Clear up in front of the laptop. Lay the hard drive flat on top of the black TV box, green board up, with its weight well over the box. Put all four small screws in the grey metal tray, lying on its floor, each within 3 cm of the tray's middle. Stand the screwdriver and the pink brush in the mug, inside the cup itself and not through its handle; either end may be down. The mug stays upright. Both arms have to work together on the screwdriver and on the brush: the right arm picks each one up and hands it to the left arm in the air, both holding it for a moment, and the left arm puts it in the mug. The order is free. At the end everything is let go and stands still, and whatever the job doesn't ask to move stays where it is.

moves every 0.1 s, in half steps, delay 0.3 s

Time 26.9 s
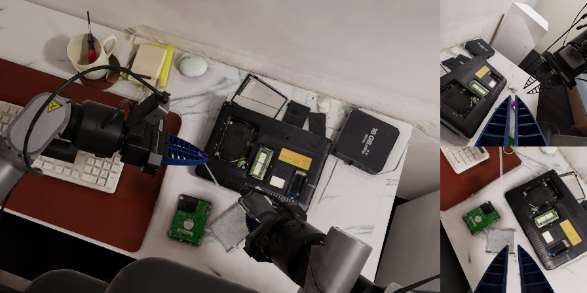C576 R516764281468587537574498567013e590687219 L490742306592534482504445417005e391711264

R518576488469490469500 L412506591510468529495
R513548493482494479500 L412504593510466529495
R508520498492496489500 L412504591512466528495
R504506499e499478525 L412504591512468528495
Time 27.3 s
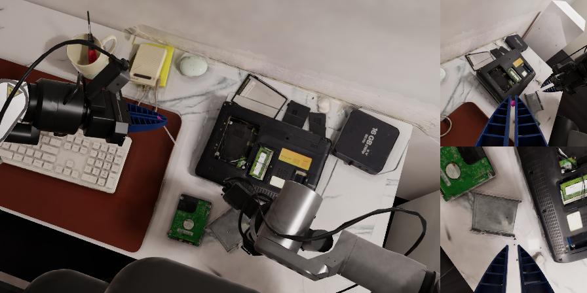C576 R521786276493600506567500575013e577694238 L471744325586551503531452418005e381703264

Re505470526 L412504591510468529495
R511498506 L412502593510468529495e494478520
R507498503 L414500592512468528495e502484522
R504500501 L415500594512468528495
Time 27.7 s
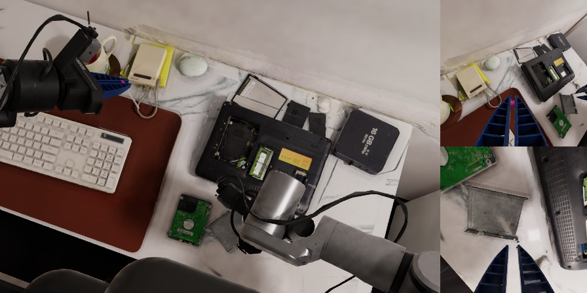C576 R521790274499600499565501576013e572695244 L452745344569567527560467427005e376695266

Re503480514 L420498589509470527495
Re503478518 L426498582509472525495
R505498505 L449498559508480519495
L471498536504488511495
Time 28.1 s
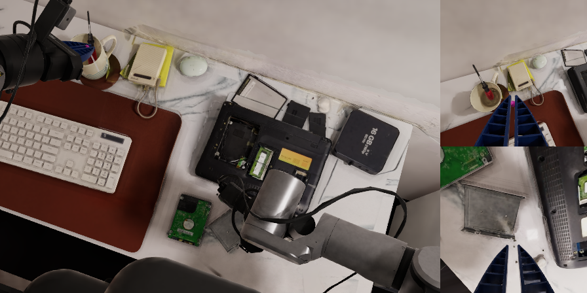C576 R522790275500600500565500576013e572693246 L433747363545577546581487443005e376691270

L487498517501494504495
L499498506
hold
hold
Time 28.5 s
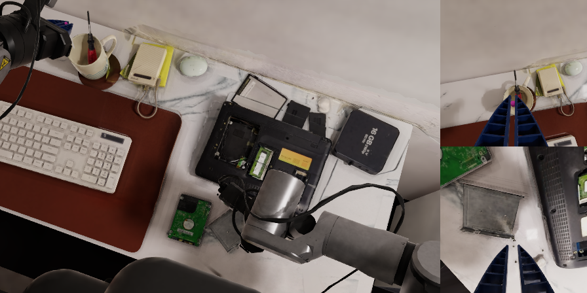C576 R522790275500600500565500576013e572691247 L423747373529579554589500454005e378690275

hold
hold
hold
hold
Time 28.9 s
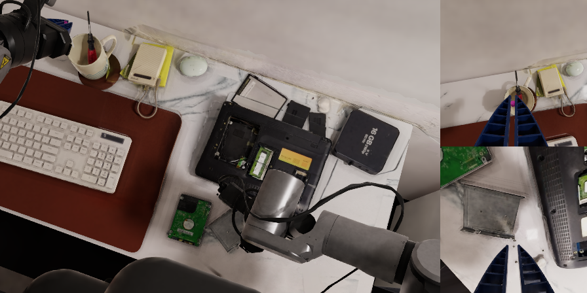C576 R522790275500600500565500576013e572691248 L423747374528579554589500454005e378690275

hold
R501510504 L500518500
R501522506 L498540500
R498526502 L498580498
R497528496 L495610497
R497522496 L497594495
R497516496 L497562496
